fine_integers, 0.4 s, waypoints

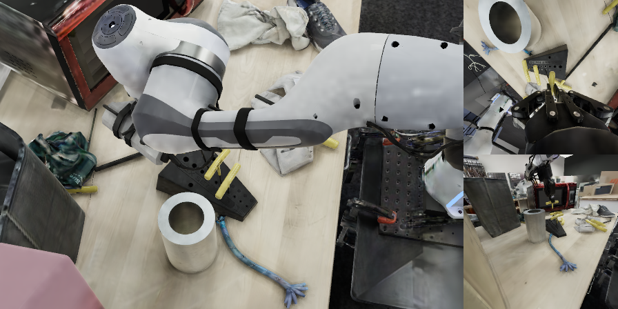R 560 128 177, -23 -15 -96, 85 -51 -12, 12. Camera 393 650 1026, 9 -50 -86, -98 -18 -1
55992,12805,17733,26801,15447,-4315,1236

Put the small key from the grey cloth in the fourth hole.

55947,12803,16128,27069,15355,-4053,12
